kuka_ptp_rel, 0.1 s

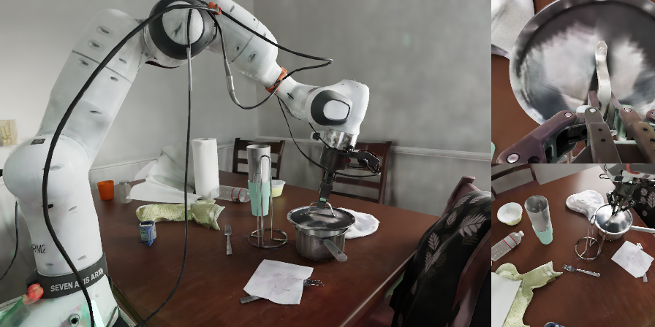R joints -22 31 1 -94 9 113 -142, 597 -197 143, -13 19 -97, -89 -46 3, 14. Camera -122 -620 443, 69 70 -21, 71 -71 -4

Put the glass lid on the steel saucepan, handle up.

PTP_REL {A1 -0.04, A2 0.39, A3 0.02, A4 0.28, A5 0.05, A6 -0.13, A7 -0.03}
GRIP(0.0)
